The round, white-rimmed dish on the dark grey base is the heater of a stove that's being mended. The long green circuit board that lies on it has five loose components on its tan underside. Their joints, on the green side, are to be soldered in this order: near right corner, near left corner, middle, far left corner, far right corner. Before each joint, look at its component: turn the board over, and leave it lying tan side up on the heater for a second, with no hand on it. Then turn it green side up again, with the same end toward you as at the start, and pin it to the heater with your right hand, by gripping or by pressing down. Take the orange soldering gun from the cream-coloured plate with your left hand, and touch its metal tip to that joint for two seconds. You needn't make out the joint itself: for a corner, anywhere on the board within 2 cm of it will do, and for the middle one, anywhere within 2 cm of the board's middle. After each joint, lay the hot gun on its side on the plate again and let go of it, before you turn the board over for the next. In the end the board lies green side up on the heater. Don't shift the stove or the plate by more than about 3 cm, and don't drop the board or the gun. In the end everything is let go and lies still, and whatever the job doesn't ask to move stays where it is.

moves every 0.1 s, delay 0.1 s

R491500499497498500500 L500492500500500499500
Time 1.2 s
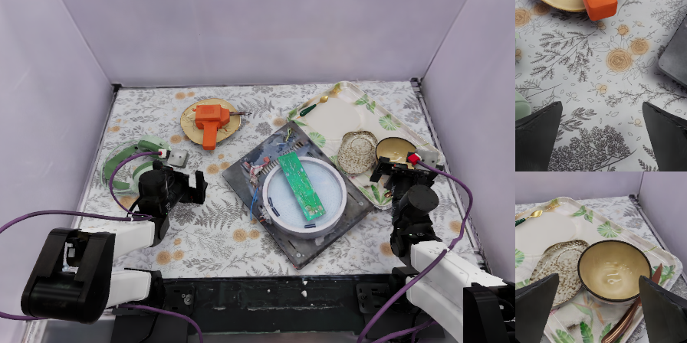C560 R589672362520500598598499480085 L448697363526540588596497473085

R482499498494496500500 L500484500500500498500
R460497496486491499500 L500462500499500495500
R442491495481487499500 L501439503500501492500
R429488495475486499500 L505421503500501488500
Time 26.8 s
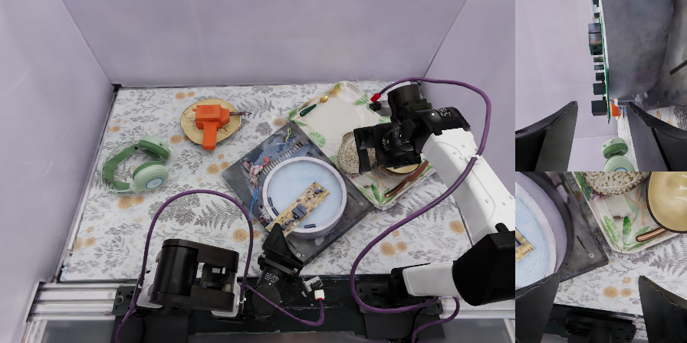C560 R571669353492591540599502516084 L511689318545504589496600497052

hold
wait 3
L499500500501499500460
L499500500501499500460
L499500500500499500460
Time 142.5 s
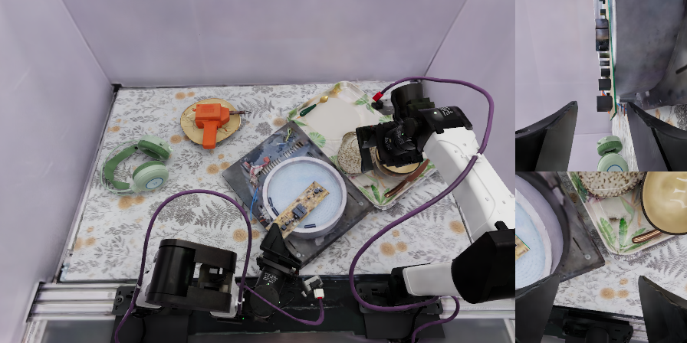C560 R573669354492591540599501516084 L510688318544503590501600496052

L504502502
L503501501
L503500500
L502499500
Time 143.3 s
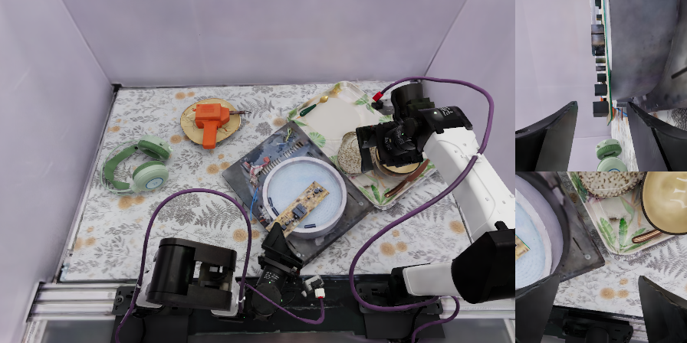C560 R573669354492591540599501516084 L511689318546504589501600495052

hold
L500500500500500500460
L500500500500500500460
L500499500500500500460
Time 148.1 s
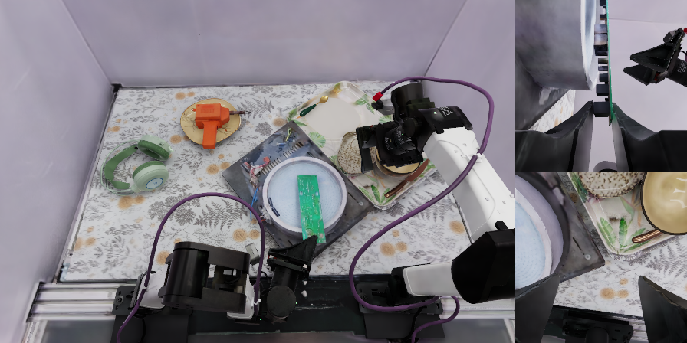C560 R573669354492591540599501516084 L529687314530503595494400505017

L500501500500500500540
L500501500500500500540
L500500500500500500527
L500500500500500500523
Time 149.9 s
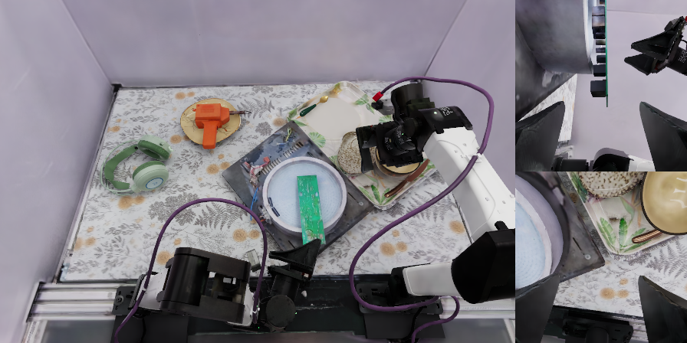C560 R573669354492591540599501516084 L530687307534503594494400505079

L499500493
L494487496
L489474496
L477452501500500503500
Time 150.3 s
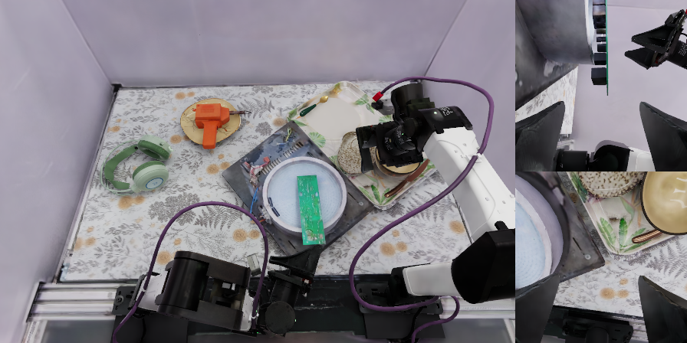C560 R573669354492591540599501516084 L530686305535503594495400505079

L465434507500500505500
L452445531500500515500
L447469550501501526500
R495500496501500500500 L445503567503502539500
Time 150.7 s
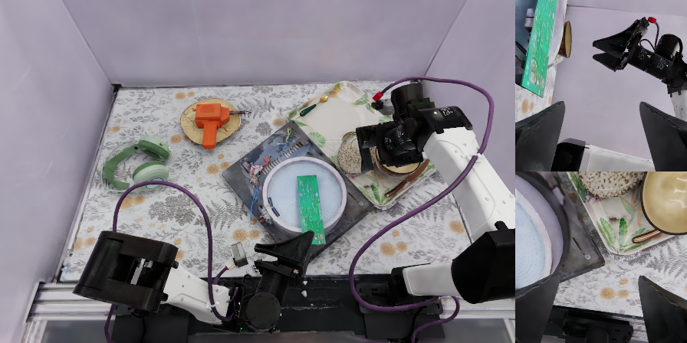C560 R573669354492591540599501516084 L518660310533503594492401506079

R490501492503501500500 L448524571503504547500
R477501481507502500500 L454530565501508550500
R466501470511504499500 L457527562499511549500
R459500463514506499500 L458525559498512548500
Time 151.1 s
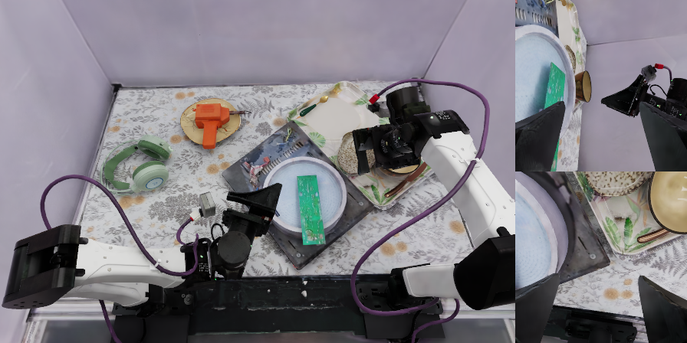C560 R567669349492590543598501518084 L500660336525511596527404504079

R459498464516509499500 L460522558497513546500
R462500467517512499500 L465517558497514544500
R464503469517514498500 L468512559498515541500
R465504470517516498500 L470516561498515540500
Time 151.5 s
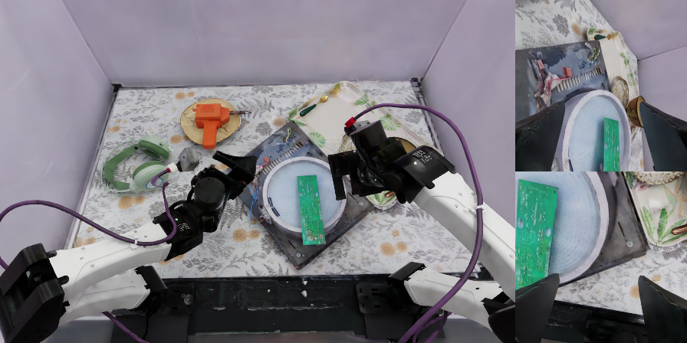C560 R550668335490583555598498521084 L483664359517524596564423508079

R467503471518518499500 L470521563499515539500
R470503471519519499500 L470520565500514538500
R473505471519519497500 L469515567502513536500
R480513477518518497500 L468508571504512535500
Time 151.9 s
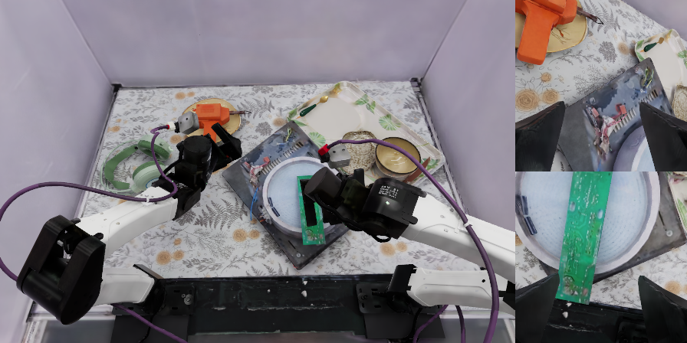C560 R534670323493575565599496516084 L471674379512537592589454507079

R483515483518517498500 L466503573506511534500
R494519496516515501500 L467502572507510532500
R503523504513512501500 L468502569508509531500
R509524509510509501500 L478505557508508524500
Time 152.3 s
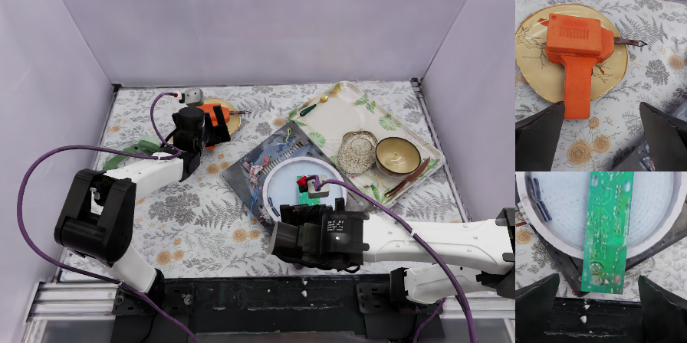C560 R528677316500569572600493506084 L460681401505541591599486501079

R510525508508505499500 L486507547507507517500
R506518507507503499500 L494504532507505509500
R504513507507502499500 L499498524507504504500
R505507507506502498500 L500489517508502500500
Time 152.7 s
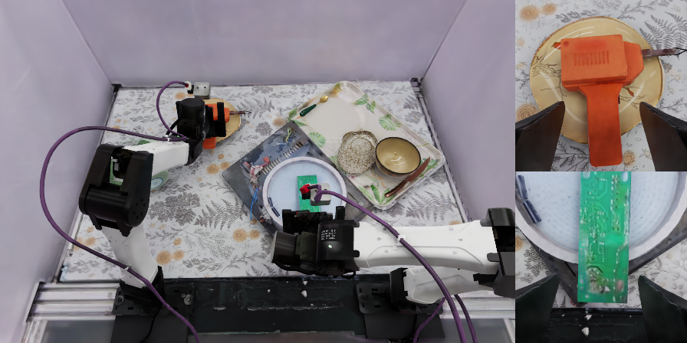C560 R528683317502568573600495502084 L457689410503543590600502496079

R506505507506502497500 L500482514508502498500
R508503506506502496500 L500480512508501497500
R509503505506501496500 L499482511507501497500
R509502505506501496500 L499483510507501497500
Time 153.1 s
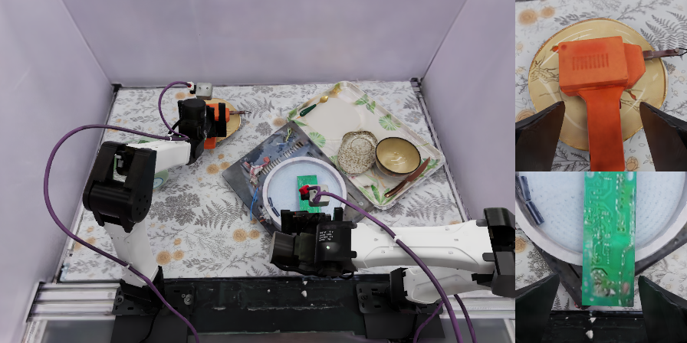C560 R528684317501568574600496502084 L457689411503542591600503495079

R510502506505501496500 L499484509506501497500
R509501505505501496500 L499485508506500497500
R506500504503501497500 L499489506504500498500
R503500502 L500493503
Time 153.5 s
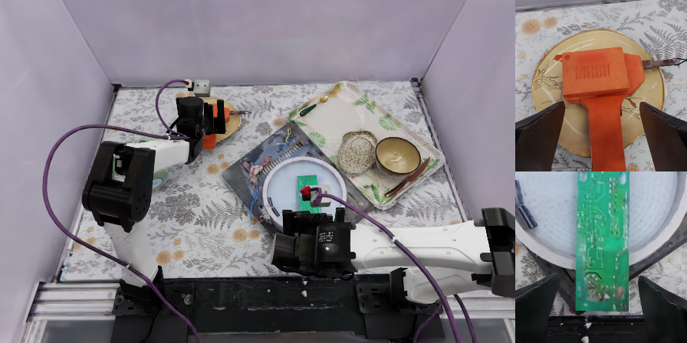C560 R529684318504564576600494500084 L456686413504537593600501495079

R503500501 L501497501
R502501499
R502501499
R502501499
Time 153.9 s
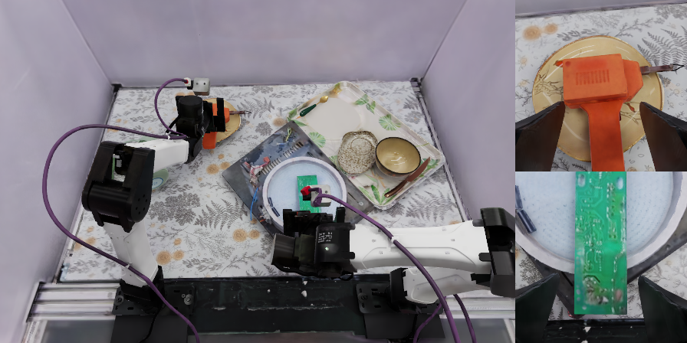C560 R530684319504563577600494500084 L457685414505536593600501495079

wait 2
R501502501500499500482 L500507500500499500505
R502504502500499500482 L500514500499499500505
R502504502500499500486 L499526501
R500501502 L499539502
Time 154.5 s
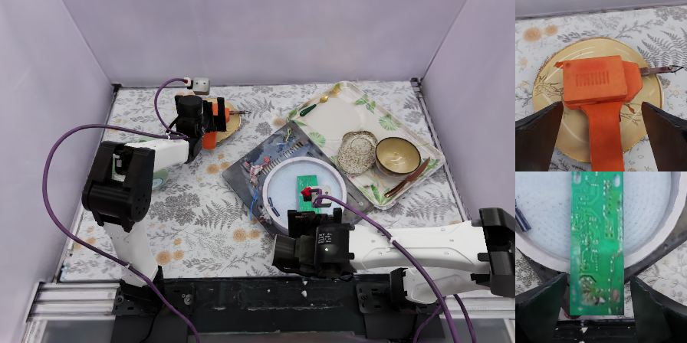C560 R531686318506564577600491500066 L457685415505535594600501495084

R497498503 L499544501
R496497503 L498543499497499501500
R497497502 L497533497
R497497502 L497527495
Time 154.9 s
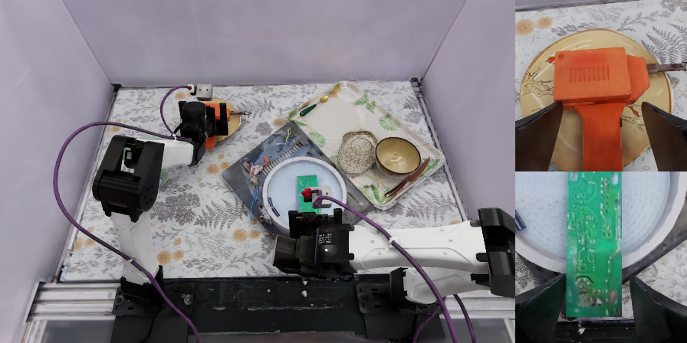C560 R531686319506564577600491500066 L457693417504535594600501495084

R497497502 L497523494
R498497501 L497522492497499501500
R499498500 L497522491496499501500
L497522491496499501500
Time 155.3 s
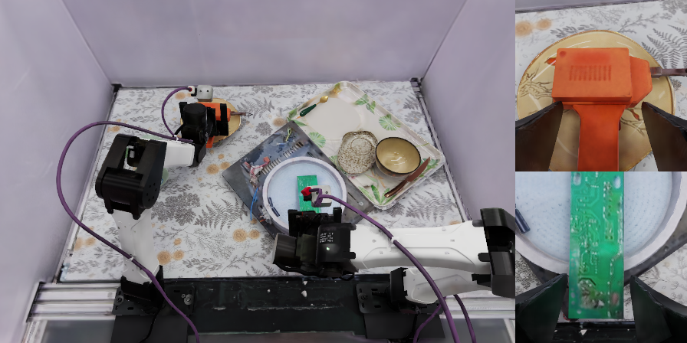C560 R531685319504563577600493501066 L457694417504533594600501495084

L497522491495499501500
L497522491495499501500
L498520492495499501500
L498512494497499500500
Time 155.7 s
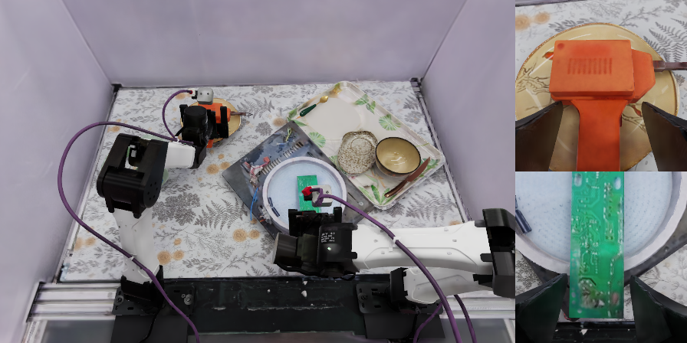C560 R531685319504563577600493501066 L457698416504536593600501495084

L499503498
L499498499
L500497500
L500497501
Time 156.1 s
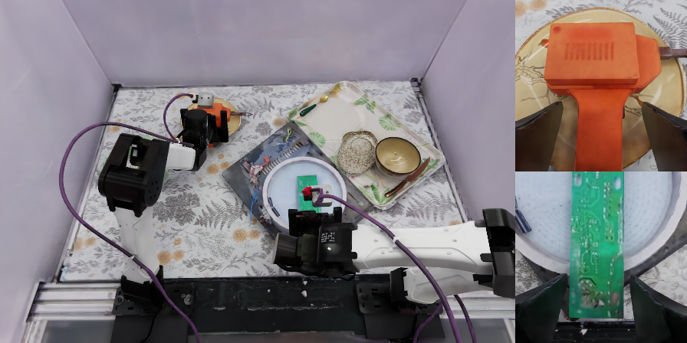C560 R531685319504563577600493501066 L457700415504538593600501495084

L500496501
L500496501
L500497501
L501497501
L500497501
L500497501
L500497501
L501497501
L501497501
L500497501
L500497501
L501497500
L501497500
R500500500499500500474 L500497500
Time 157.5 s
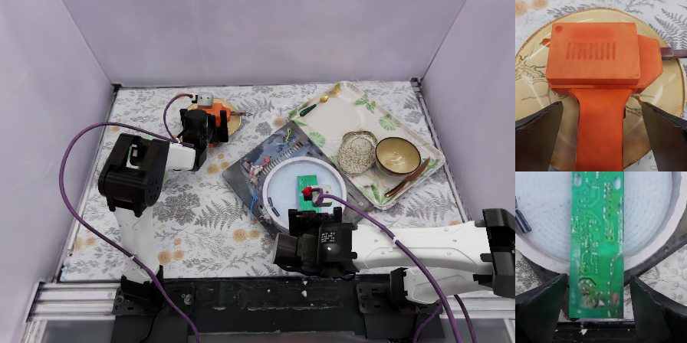C560 R531685319504563577600493501066 L456700415503538593600501496084

R500500500499500500474 L500498501
R500500500499500500480 L500498500
R500500500499500500487 L500497500
R500500500499500500487 L500498500
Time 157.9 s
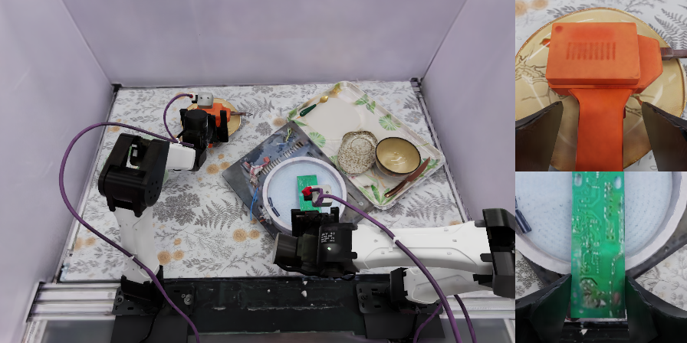C560 R531685319504564577600493501054 L456700415503538593600501496084

R500500500499500500487 L500498500
R500501500 L501498500
R500502500 L500498500
L500498500
L500498501
hold
L501498500
L500498500
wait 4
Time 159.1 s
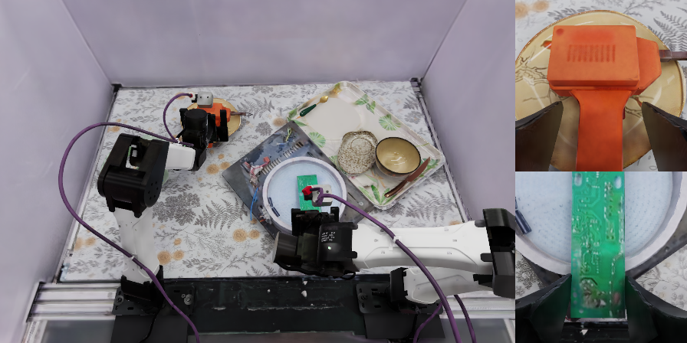C560 R531685319504564577600493501054 L456699415503537593600501496084

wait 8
L500501500500500501460
L500501500500500501460
L500501500500500501460
L501501500500501500460
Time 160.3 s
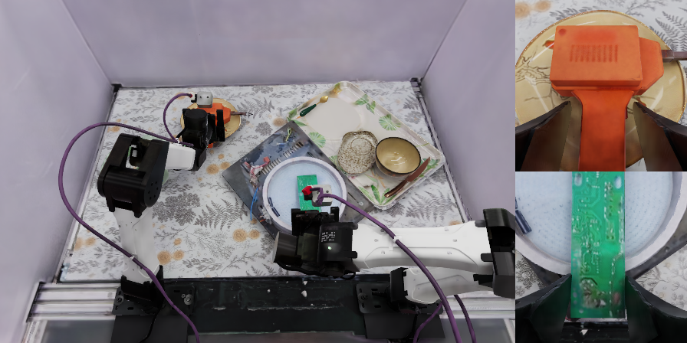C560 R531685319504564577600493501054 L456699415502537593600501497065

L501501500500501500460
L501501500500501500460
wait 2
L501489503
L502477506
L502454507
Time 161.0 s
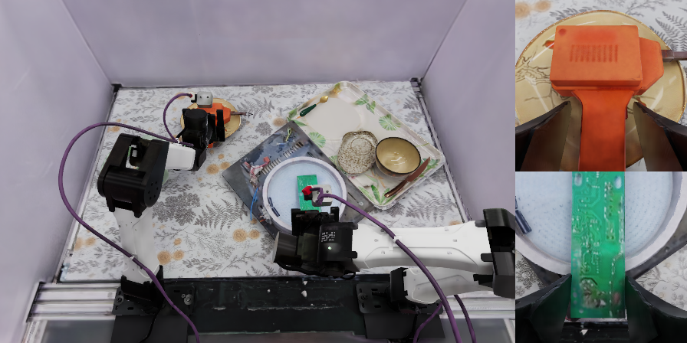C560 R531685319504564577600493501054 L456699415502537593600501497065

L502431509
L502420508
L502411510507500499490
L503415515513500497490
